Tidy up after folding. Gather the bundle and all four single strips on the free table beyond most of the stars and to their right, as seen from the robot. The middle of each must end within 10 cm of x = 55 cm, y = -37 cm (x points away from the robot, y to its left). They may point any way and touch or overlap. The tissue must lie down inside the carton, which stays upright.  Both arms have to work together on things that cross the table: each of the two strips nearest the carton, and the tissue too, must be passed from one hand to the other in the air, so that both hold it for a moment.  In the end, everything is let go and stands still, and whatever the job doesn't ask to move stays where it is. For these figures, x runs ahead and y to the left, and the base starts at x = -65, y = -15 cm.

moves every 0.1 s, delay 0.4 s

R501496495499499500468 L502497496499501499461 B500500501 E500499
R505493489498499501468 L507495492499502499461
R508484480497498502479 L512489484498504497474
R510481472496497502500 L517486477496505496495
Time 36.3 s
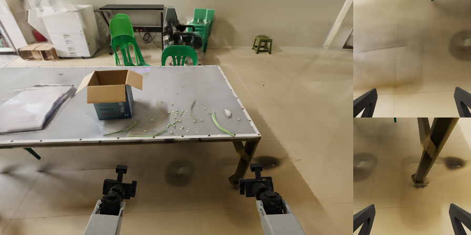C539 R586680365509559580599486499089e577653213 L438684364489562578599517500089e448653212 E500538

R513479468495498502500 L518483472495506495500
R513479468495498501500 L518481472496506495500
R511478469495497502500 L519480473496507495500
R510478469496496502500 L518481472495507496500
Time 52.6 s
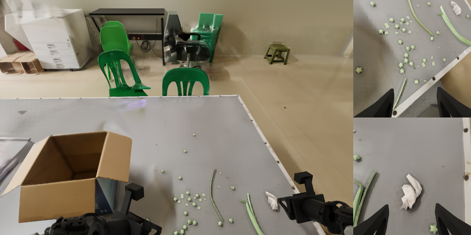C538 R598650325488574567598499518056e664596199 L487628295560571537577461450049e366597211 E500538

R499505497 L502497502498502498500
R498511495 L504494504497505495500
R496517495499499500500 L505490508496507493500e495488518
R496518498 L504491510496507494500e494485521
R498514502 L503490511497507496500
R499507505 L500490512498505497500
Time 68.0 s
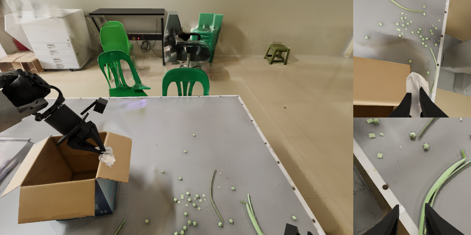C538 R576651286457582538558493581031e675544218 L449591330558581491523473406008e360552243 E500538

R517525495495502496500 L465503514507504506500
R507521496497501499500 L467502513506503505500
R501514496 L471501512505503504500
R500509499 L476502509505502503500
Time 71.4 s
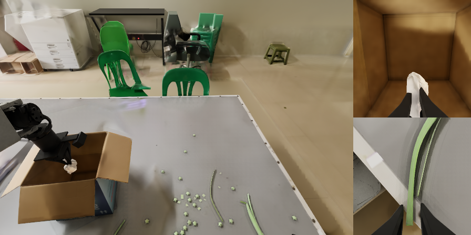C538 R591671282468591526562499579020e675553216 L409629342515599503512501401008e360560241 E500538

R500500501501500500495 L499537498498500505500e506519508
R501500502501500500495 L500540495498499504500e505519506
R501500502501500500495 L499533495498499503500
R502500503501500500495 L501522495
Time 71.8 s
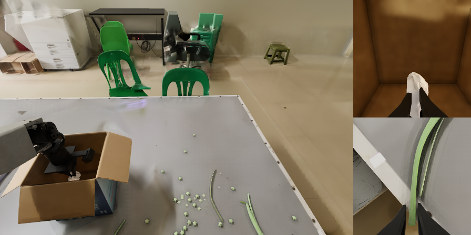C538 R591671281467591525562500579011e675553216 L407645342504600501512501401008e361564245 E500538

R502495503501500500495 L501509499
R502490503501500500495 L501501502
R501486503501500500507
R501486500
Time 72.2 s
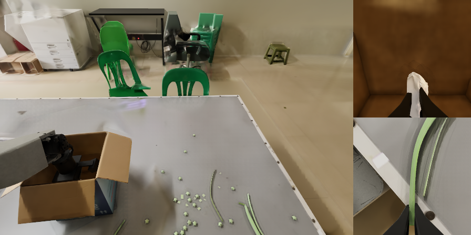C538 R590671281467591525562501579006e675553216 L406656341500600500512500401008e363569247 E500538

R499486501
R500488501
R500489501
R499490500
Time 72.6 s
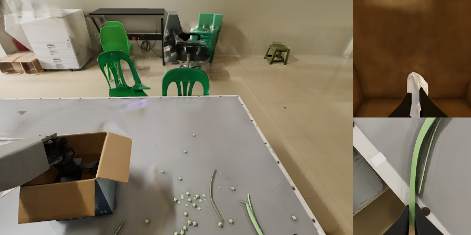C538 R591669281467591526562500578006e675549217 L406657341500600499512499401008e363569247 E500538

R500491500
R500491500
R500494500
R500496500
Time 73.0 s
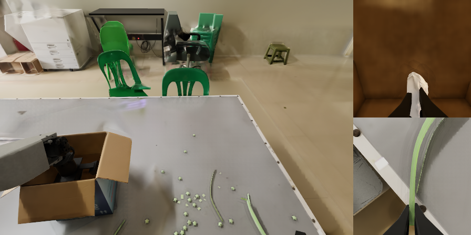C538 R591664282467591527562499579006e675544219 L406657341500600499513499401008e363569247 E500538

hold
R499498500
R499498500
R499498499
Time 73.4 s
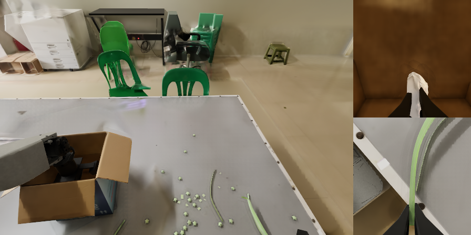C538 R591662282467591527562499579006e675541220 L406657341500600499513499401008e363569247 E500538

hold
hold
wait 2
R502500507500500500490 L500501500500500499533
R504501514 L500500500500500500533
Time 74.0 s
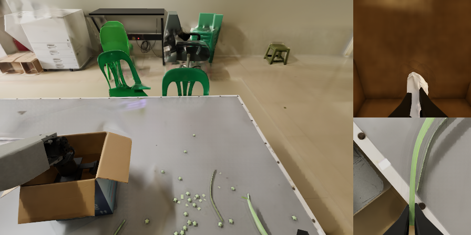C538 R591662282467591526562499579006e675541220 L406657341500600499513499401008e363569247 E500538

R508502525 L500500500500500500522
R512502535
R513502538
R513503537
R512503536 L500495499
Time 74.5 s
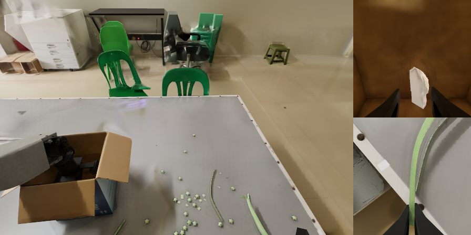C538 R592662285466591525561501579006e675543219 L406657341500600500513500401039e363569247 E500538

R512503537 L500489499
R511503536 L501476500501500497500
R510502536 L502464502502500495500
R506501525 L499470502501500496500
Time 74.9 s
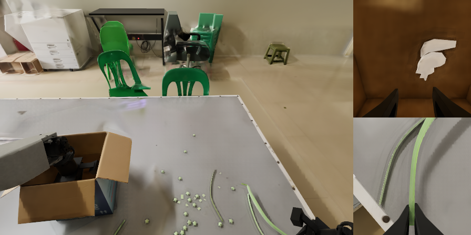C538 R596662298467591525561500579006e675553217 L406657341500600500513500401039e363569247 E500538

R505499523 L499471502501500496500
R507500523 L503468500501500494500
R509500527501500499495 L504464500501500493500
R509500529 L502460501502500493500
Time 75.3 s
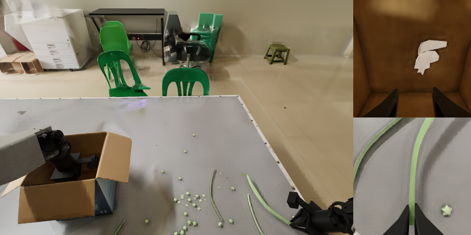C538 R601664310467591525561500579006e673569215 L408648341504600500513500401039e362567246 E500538

R507500526 L501458503502499493500
R508500528 L502461501502499493500
R508499528 L503462501502500493500
R508499528 L504462500502501493500
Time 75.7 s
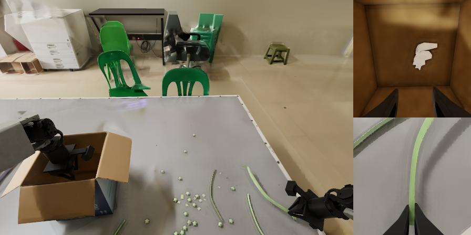C538 R603663319467591526561499579006e671579215 L410636341512599500512499401039e361564243 E500538

R508499527 L503463501501500493500e498498494
R510500532500500501495 L507464496501500493484e498498492
R511500536e490514524 L511467490501500493484
R508498527e494508518 L507486488499500496491
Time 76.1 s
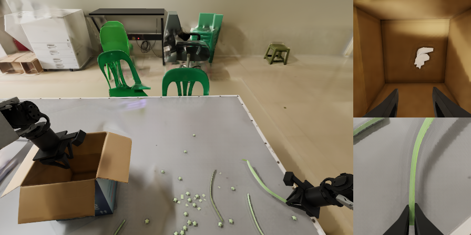C538 R606663329467591526561499579006e668586219 L411621342522598502513500401039e359561240 E500538

R507496529 L508494484499500498500
R509500532 L515494479
R508508529 L522495472500501498500
R502515517 L522498470
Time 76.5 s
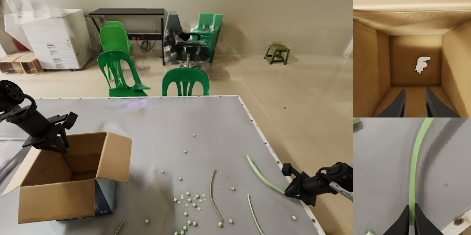C538 R610665338467591524561501579006e665592226 L415606341531595505512501401022e358559237 E500538

R499517505 L520500469
R498518499 L521500468
R500511499500500500515 L522500468499501499500
R501505499500500500515 L522500469
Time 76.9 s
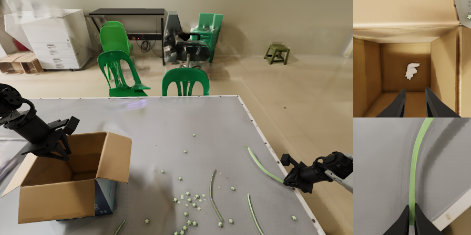C538 R614665349468591527561499579006e662596232 L421605333533594504511500401023e357557232 E500538

R501503499499500500513 L521500470
R501503499 L522500469500500499500
R502497500 L522501469
R501492499e505491501 L521501468
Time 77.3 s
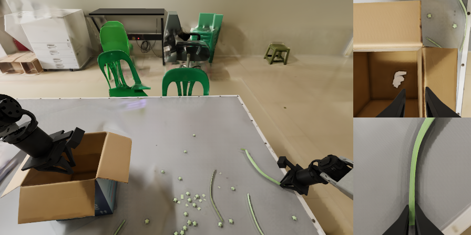C538 R613670349466591526561500580018e660599233 L431604320535594504510500401023e356555225 E500538

R500480499e508485500 L521501469500501500500
R501468500 L522500468
R495470494501503499505 L522500469499501499500
R490478486501505499505 L523500469
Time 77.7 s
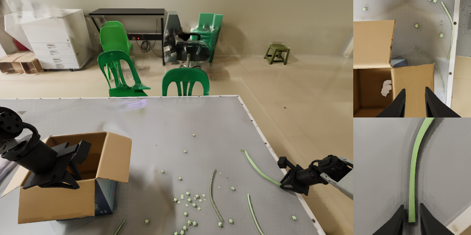C538 R613670349466591525560500580019e661597233 L440604308535593505510501401023e355554220 E500538

R481493473500505500500 L522501470
R478506463498506500500 L522501469500501499500
R477509461497507500500 L519508473
R475506461497506500500e507491483 L515513478499501499500
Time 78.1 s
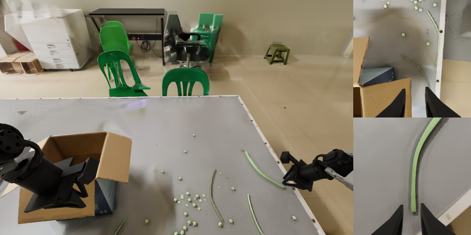C538 R612659349468590528563498578022e663593231 L448603298536593504509501400023e355553216 E500538

R476503464498506500500e507488485 L511524484499501498500
R480499468499506499500 L507530490499502497500
R479500467499507500500 L505536491499502497500
R476504463498506500500 L505537493499502497500
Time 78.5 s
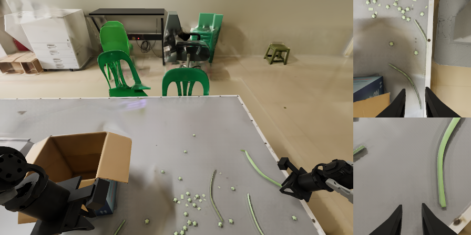C538 R603659337470590531570499571023e666591224 L456605287538593504507501400023e355552213 E500538

R475506461497506500500e505490489 L504538494499502498500
R473505461498506501500e505488493 L505537494499503497500
R476498467499506501500 L505537495500503497500
R479494474501507500500 L505538494499502497500
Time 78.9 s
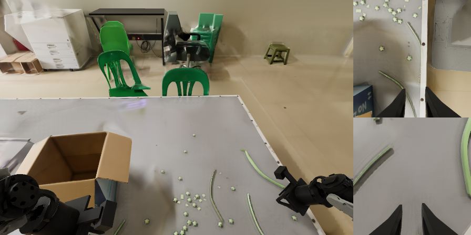C538 R595657327475590535577497564023e668588219 L459617283541591503505501400023e355554212 E500538

R476501467499507501500e501497495 L505538494499502497500
R473504465499506501500e502496498 L505538494499503497500
R480509473498504501500 L505538494500503498500
R489510489501503500500 L505538494500502498500
